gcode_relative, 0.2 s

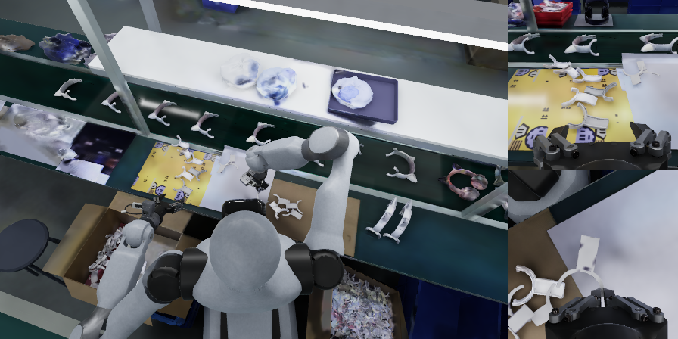R 443 -69 65, 2 -2 -100, 72 70 0, 5. L 413 315 119, 78 -25 -58, -29 -96 2, 90. Camera -168 -9 1271, 52 -3 -85, -5 -100 0

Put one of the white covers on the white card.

T1 G91 G1 X2.4 Y7.7 Z-7.9 A0.2 B0.3 C0.2 S0.0
